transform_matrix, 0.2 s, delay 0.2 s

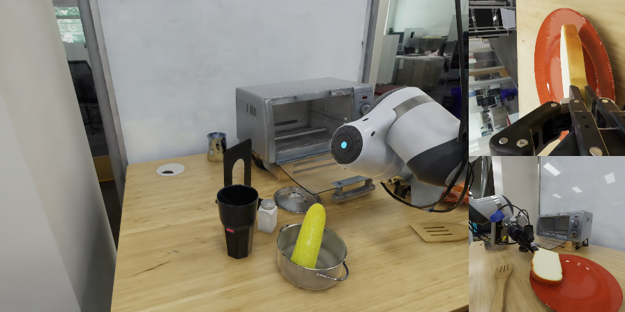R 418 -217 73, -26 -86 -44, 13 42 -90, 10. Camera 308 528 407, 66 -63 -41, -70 -72 -3
matrix: -0.958 0.130 -0.255 0.418 0.286 0.416 -0.863 -0.217 -0.006 -0.900 -0.436 0.073; gripper: 0.010

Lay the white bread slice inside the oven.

matrix: -0.961 0.114 -0.252 0.418 0.277 0.390 -0.878 -0.215 -0.002 -0.914 -0.406 0.090; gripper: 0.000
